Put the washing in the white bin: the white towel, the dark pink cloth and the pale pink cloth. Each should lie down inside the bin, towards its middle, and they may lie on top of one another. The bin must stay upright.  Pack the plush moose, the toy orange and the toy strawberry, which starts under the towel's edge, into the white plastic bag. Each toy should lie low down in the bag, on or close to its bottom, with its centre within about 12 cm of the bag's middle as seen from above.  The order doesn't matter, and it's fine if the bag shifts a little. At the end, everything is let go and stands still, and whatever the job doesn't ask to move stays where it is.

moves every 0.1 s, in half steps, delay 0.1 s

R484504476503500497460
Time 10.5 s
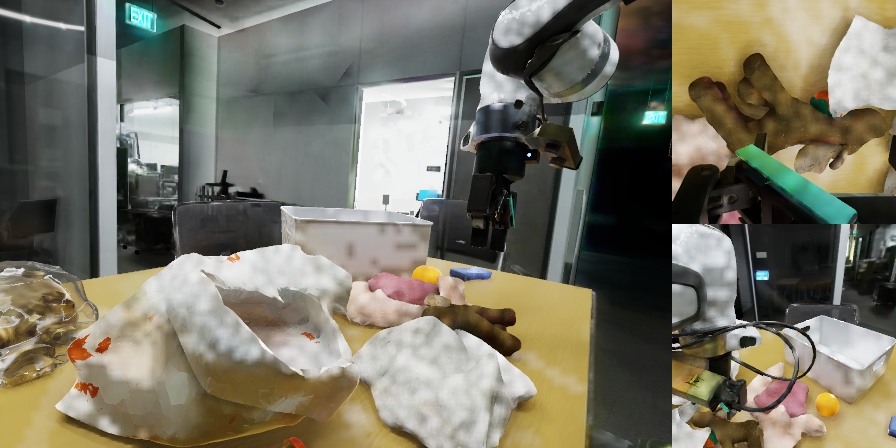C508 R558528388492598483435482426088e624435299

R468508450506498493460
R457512433508498492460
R449512419510500492471
R447512414510502494481
R451510419511502495491
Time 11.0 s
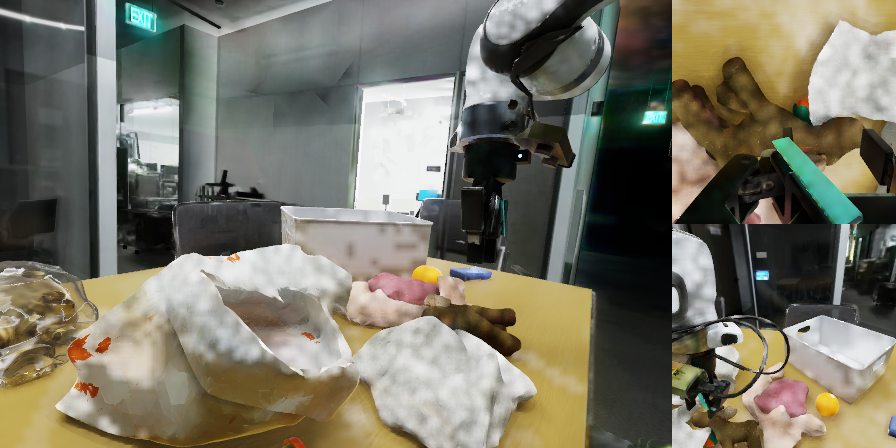C508 R554530381498599484437486424054e625435298

R451510419511502495500
R452512420511502495500
R455512423511502495500
R466510445510502498500
R472508453508502499500
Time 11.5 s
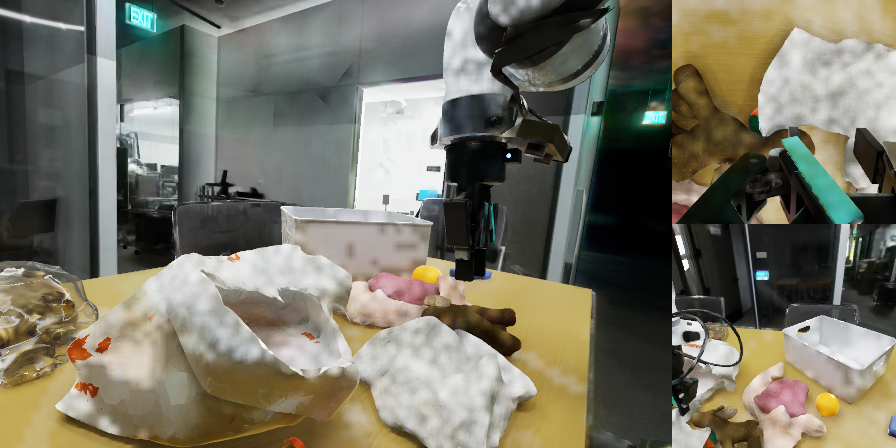C508 R544532366505599490437495422045e628438294

R475508461507504501500
R476508462505504502500
R476508464505504502500
R479506470505502502500
R480506474
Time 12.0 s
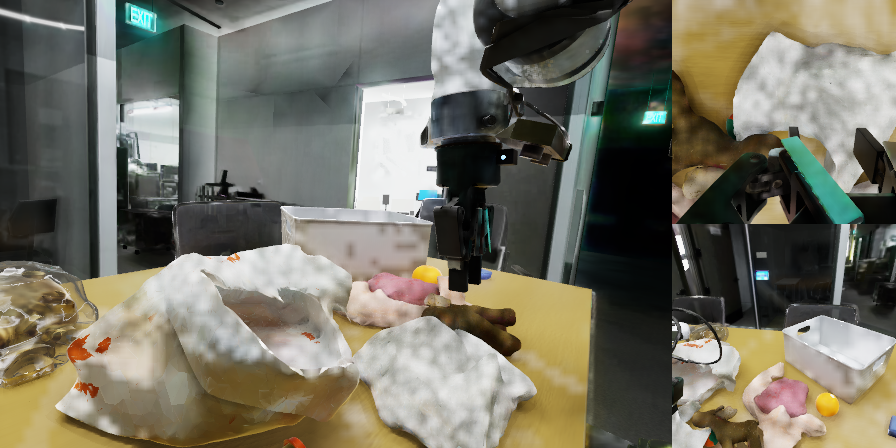C508 R540533359507599493437499422045e629439294

R483506475505502502500
R484506476
R484506476
R485504480503504501500
R489504485
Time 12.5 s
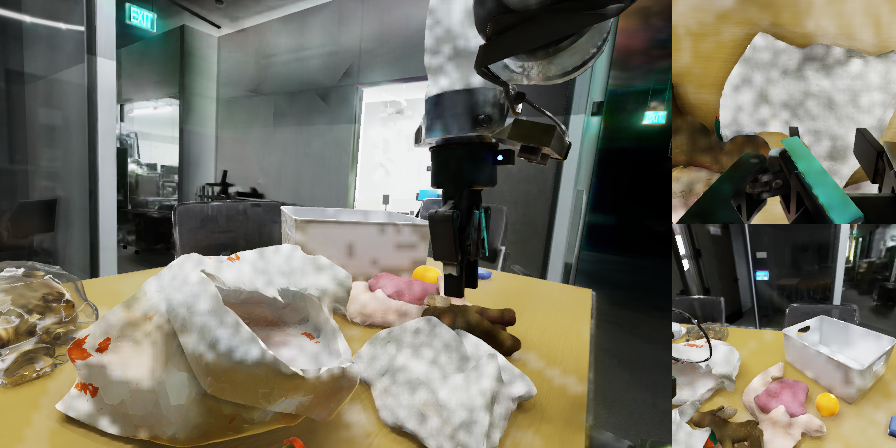C508 R538533356509599495438501422045e629439294

R491504489
R492504490
R492504492
R492504492
R493504494
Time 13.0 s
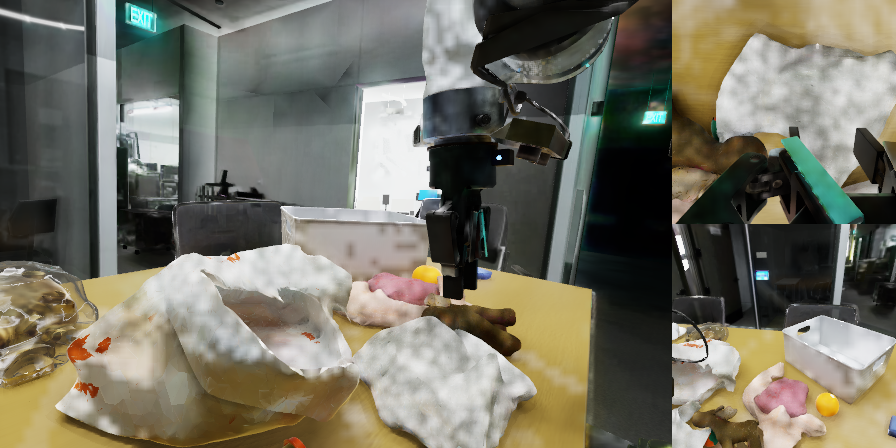C508 R538533355509599495437502422045e629439294

R496502495
hold
hold
hold
hold
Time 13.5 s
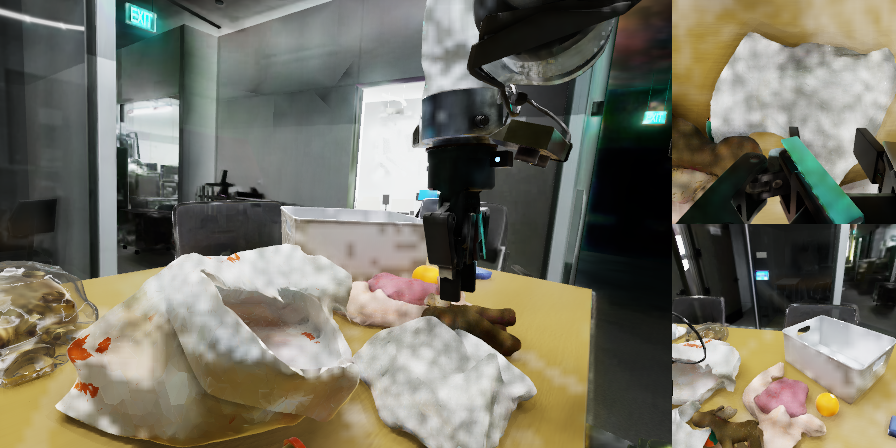C508 R537534354508600495437502423045e629439294

R502530499
R502556499
R502574499
R504560498
R501554497
R497544499
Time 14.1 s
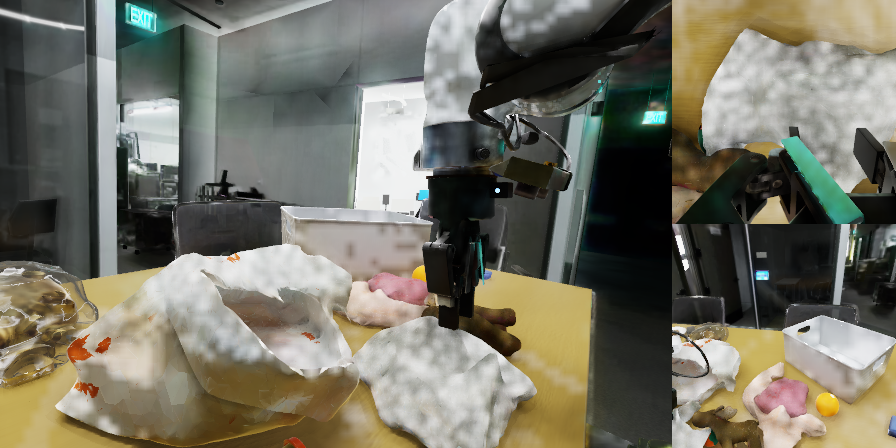C508 R537542354507600496436502423045e628438295

R496542500
R497538499
R497534499
R497528499
R497524497499498498500
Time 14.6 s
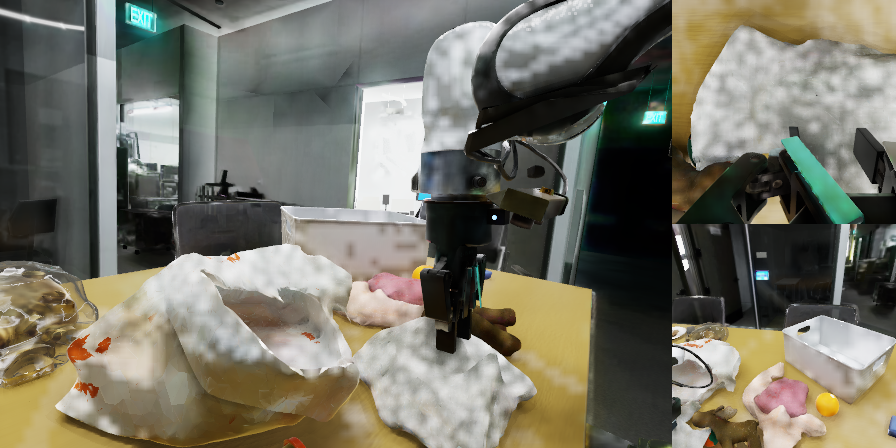C508 R537549354507600496436502423045e625436296

R497524497
R498528496
R500530496
R502528495
R504526494
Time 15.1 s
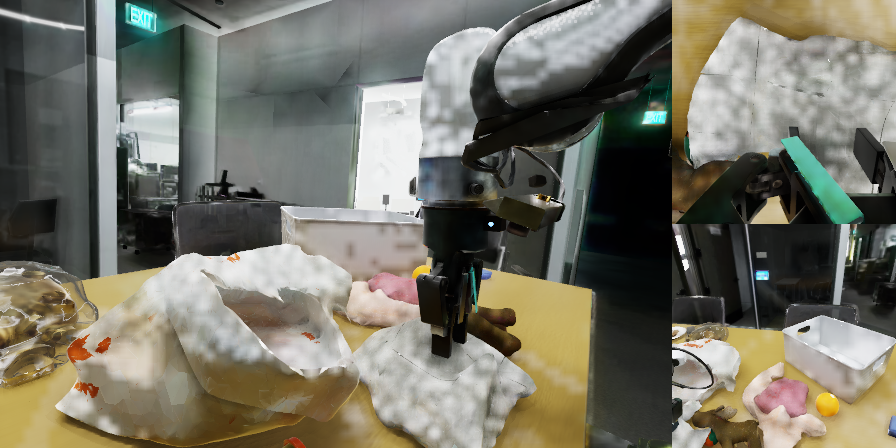C508 R536551355506600497437502423045e624435297

R506524493
R506524493
R506524493
R506524493
R506524493
R506524493
R506524493
R508522492
R508522492
R508522492496498495460
R508522492496498495460
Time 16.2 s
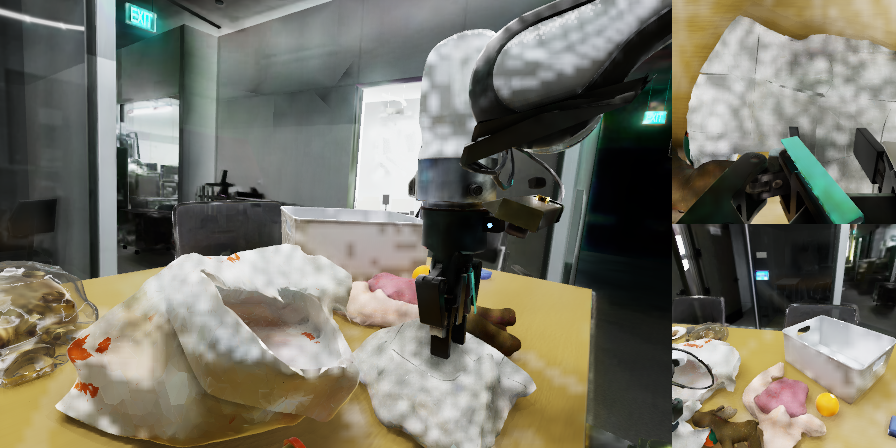C508 R536551355506600498437502423044e624435297

R508522492496498495460
R508524492496498495468
R510524492496498495478
R511524491496498495481
R511524491496498495481
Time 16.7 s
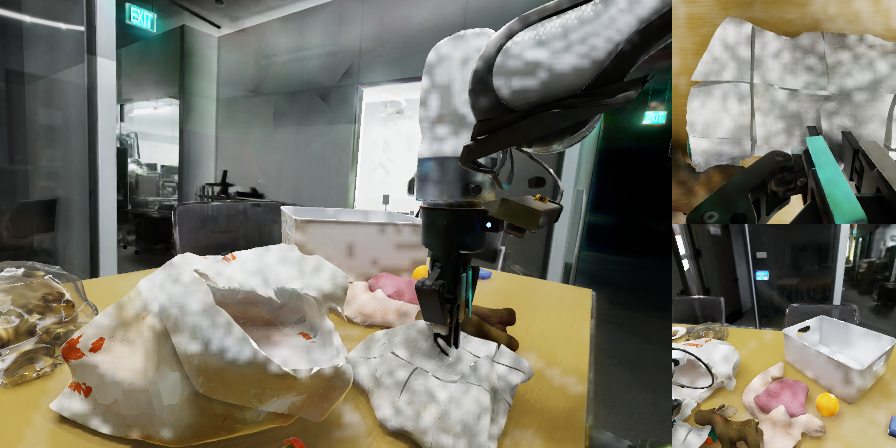C508 R535551355505600498437502423019e624435298

R512524493496498495481
R512524493496498495490
R512524493496498495490
R512524493496498495490
R512524493496498495490
R512524493496498495490
R512524493496498495490
R512524493495498493490
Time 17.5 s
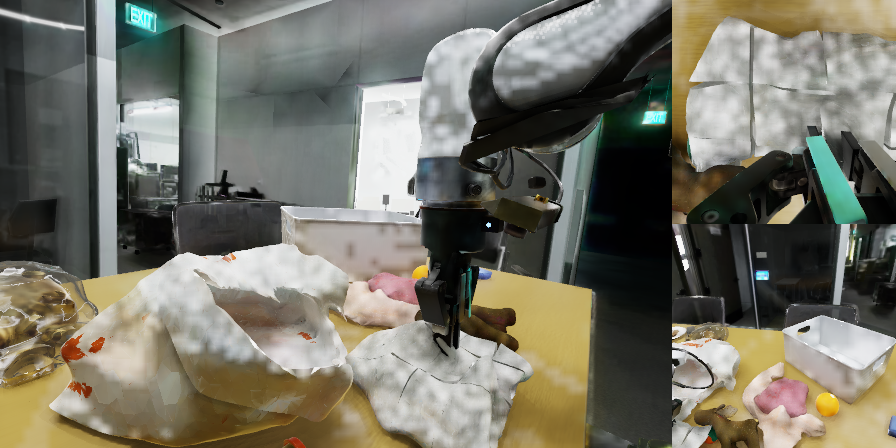C508 R535551355505600498437501423018e624435298

R512524493495498493490
R512524493495498493490
R512524493495498493490
R512524493495498493490
R512524493495498493490
R511508489495498493490
R509494485495498493490
R508478482495498493490
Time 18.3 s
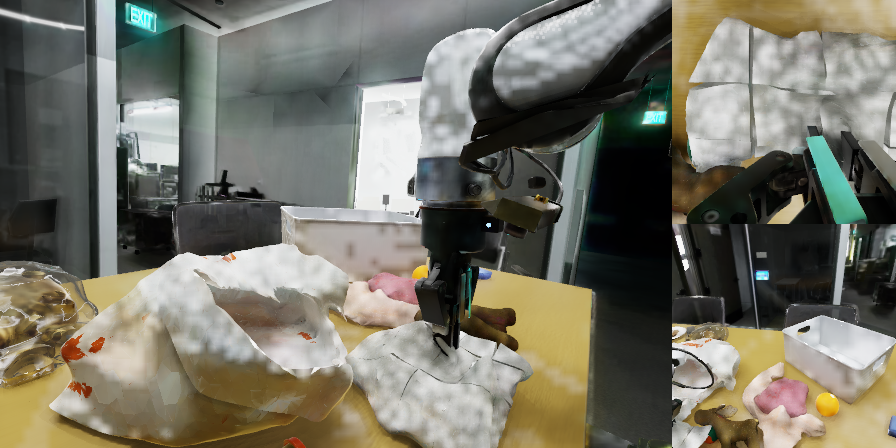C508 R535551355505600498437501423018e624435297

R506464478495498493490
R505452476496498495490
R502442480496500495484
R499428483498500496485
R498414486499502498485
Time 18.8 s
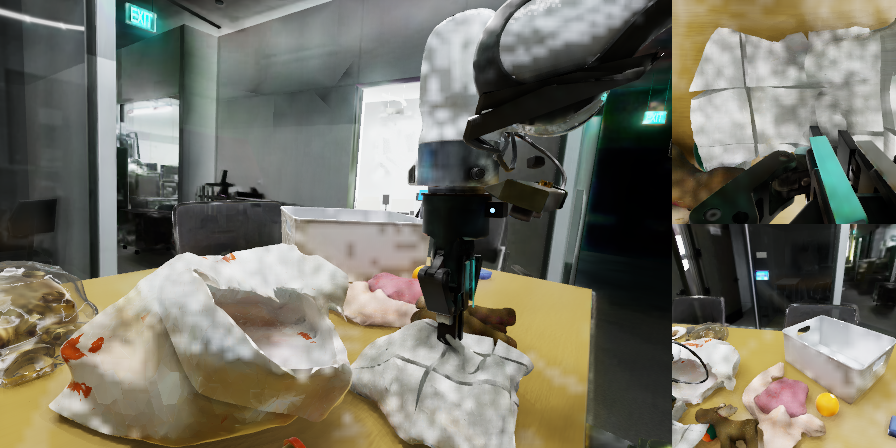C508 R535546352506600497437501422015e627437296

R496382491503506501485
R496354495504508505490
R493336509507510506490
R495328524507512506490
R490344560509514505490
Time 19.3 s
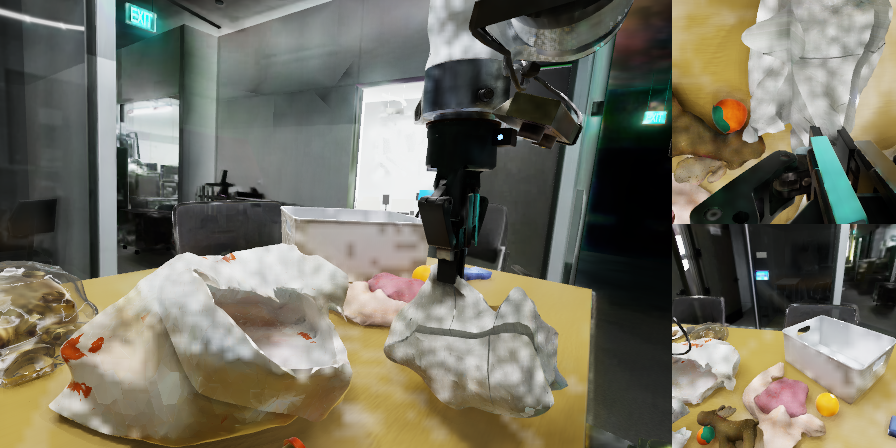C508 R533528351503600499435501424014e633441292

R485362595508516503490
R487402614506514500490
R486434618504512494490
R486456616501510493490
R486472597501506491490
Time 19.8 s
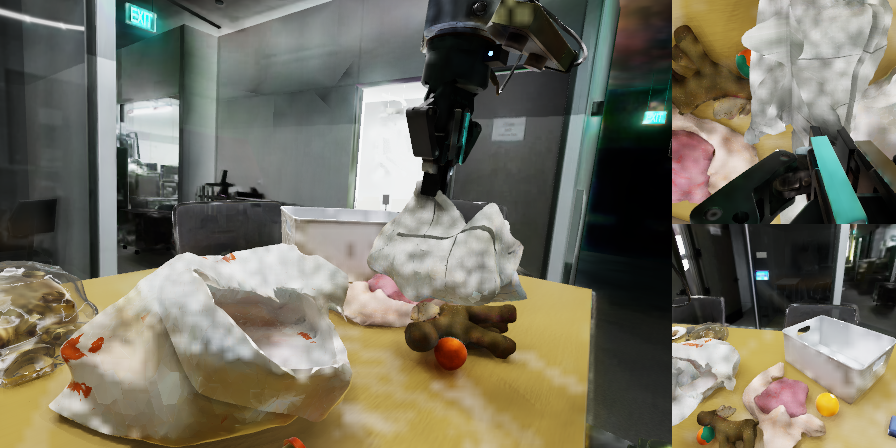C508 R528505363494600505428499431014e631441290

R483474600502504495490
R481474605505502496490
R481470616507504497490
R488474600505502496490
R487476603505502496490
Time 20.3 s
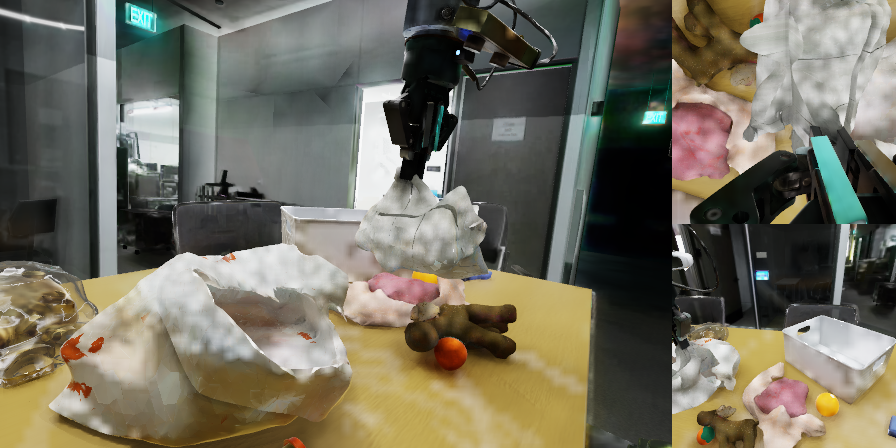C508 R523500378493599507424499436014e621434297

R484474608506502498490
R482472618508504499490
R489478604506502498490
R490478606505502496490
R487478609507502495490
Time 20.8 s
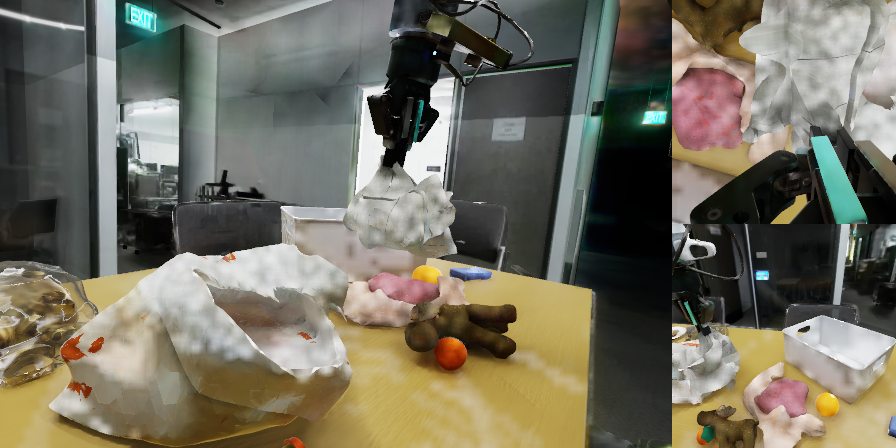C508 R519496392490599510421498439014e614430303

R485474619507504497490
R489480604507502495490
R489480609507502495490
R489480613507502495490
R485476621507504497490
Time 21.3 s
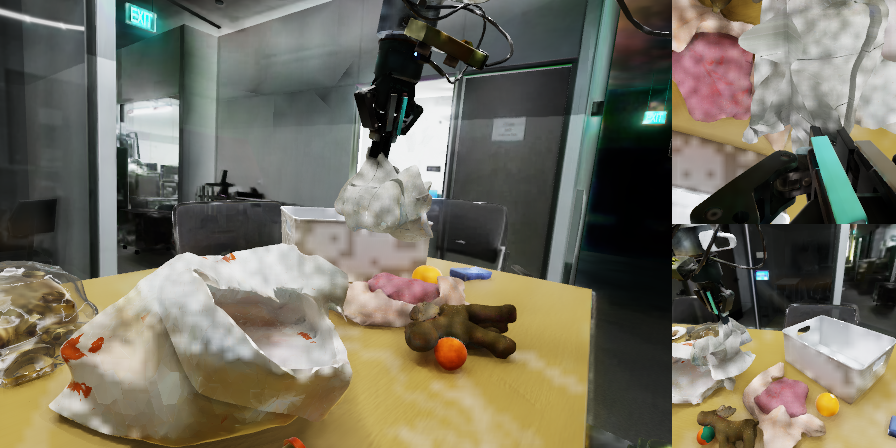C508 R515492404488598513419498442014e608428310

R493482607505502496490
R491482610505502496490
R491484614507502497490
R488480622507504497490
R493486607507502495490
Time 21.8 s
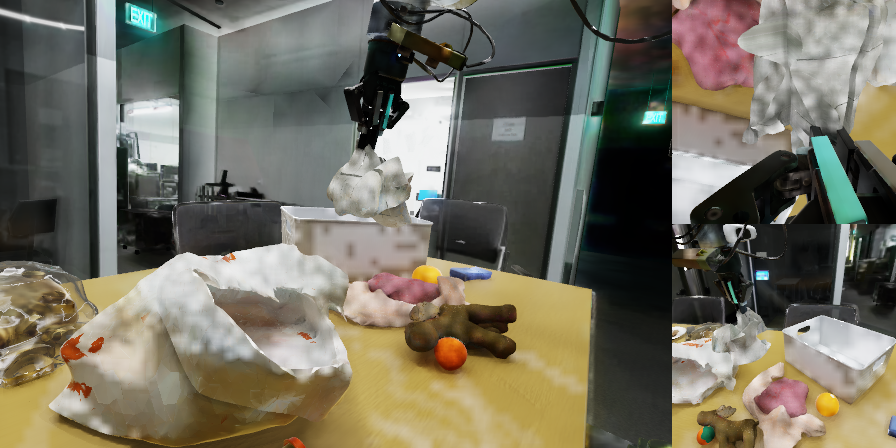C508 R510488418485598516416496445013e601426318

R492490612507504495490
R492492616507504495490
R489492626507504497490
R496496610507504495490
R496500614507504495490
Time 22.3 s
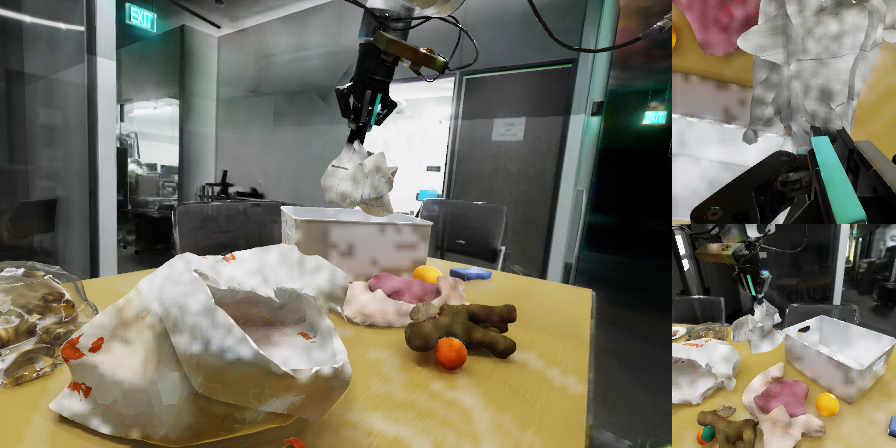C508 R506484434483596520414495449013e593427328

R493504618507504495490
R491504625507504497490
R496506610507504495490
R495510613507504495490
R495512617507504497490
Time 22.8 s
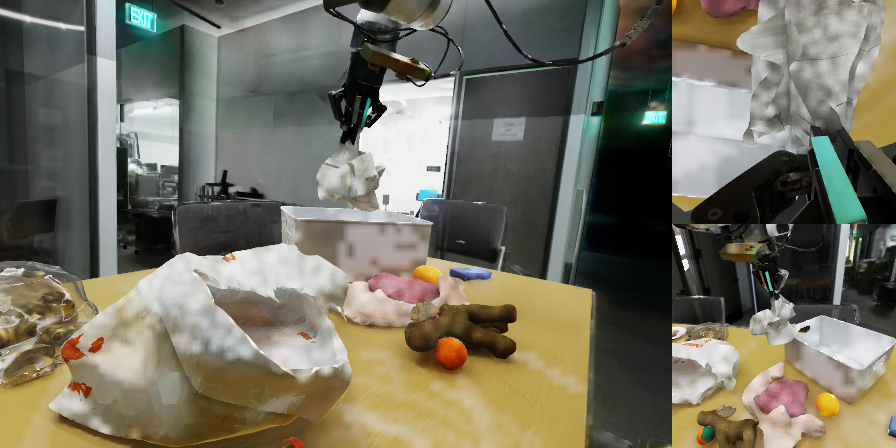C508 R502484449481595524412495452013e586428337

R491512625507506497490
R498514609506504498490
R494516611506504498490
R491516614504506498490
R490514621504506500490
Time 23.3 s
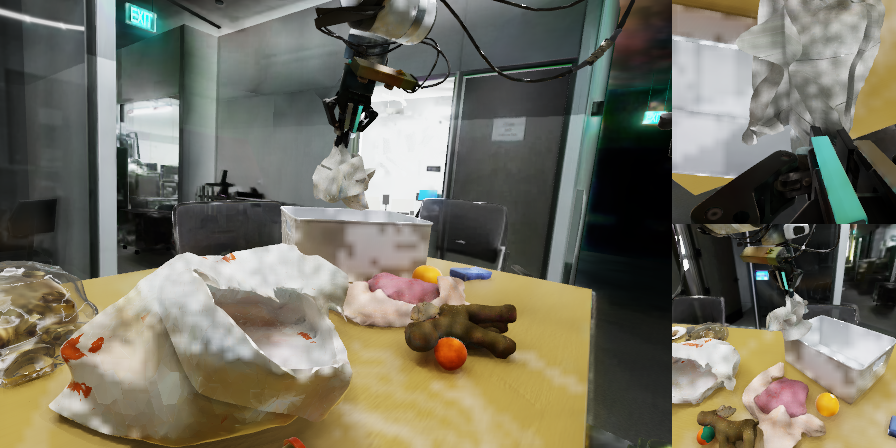C508 R499484464481594528410495456013e579432347

R493514607504506500490
R491520610504506500490
R489524613504506500490
R487526620505508502490
R492526605504506500490
